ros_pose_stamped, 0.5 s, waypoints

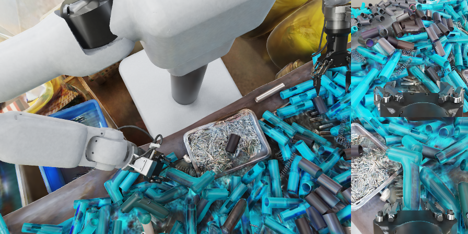R 298 -217 48, 44 37 -82, 64 -77 0, 35. L 298 315 154, 79 -25 -56, -28 -96 3, 88. Camera 274 -195 973, -15 7 -99, 45 89 0
right_pose: {position: {x: 0.2979, y: -0.2165, z: 0.0481}, orientation: {x: -0.896, y: -0.326, z: -0.284, w: 0.103}}
right_gripper: {position: 0.0350}
left_pose: {position: {x: 0.2983, y: 0.3145, z: 0.1538}, orientation: {x: 0.877, y: -0.116, z: 0.460, w: 0.079}}
left_gripper: {position: 0.0878}

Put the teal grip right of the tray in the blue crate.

right_pose: {position: {x: 0.2737, y: -0.2297, z: 0.1000}, orientation: {x: -0.861, y: -0.410, z: -0.272, w: 0.128}}
right_gripper: {position: 0.0000}
